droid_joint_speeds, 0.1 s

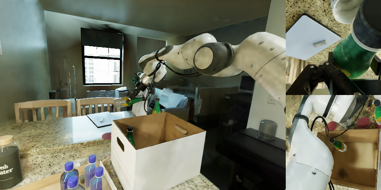R joints -2 49 3 -61 39 125 -71, 846 109 323, 30 54 -79, -81 58 8, 62. Camera -7 479 549, 86 -48 -19, -48 -87 4

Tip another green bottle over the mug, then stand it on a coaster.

[0.22, 0.07, -0.28, 0.35, -0.70, -0.46, -0.15, 0.76]
